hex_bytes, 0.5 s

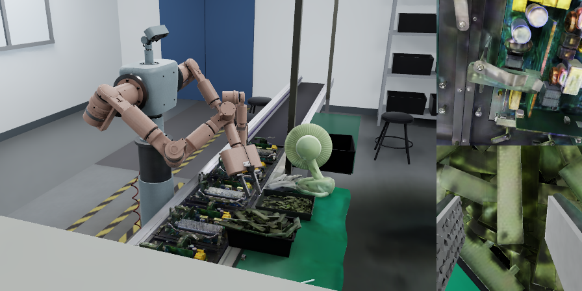R 134 708 1417, 32 74 -59, -89 1 -46, 41. L 112 777 1899, 0 100 0, -17 0 -99, 80. Camera 893, 0 34 94, 100 0 0

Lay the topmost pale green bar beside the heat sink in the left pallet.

77F80993B80080080082980080080080080080000C
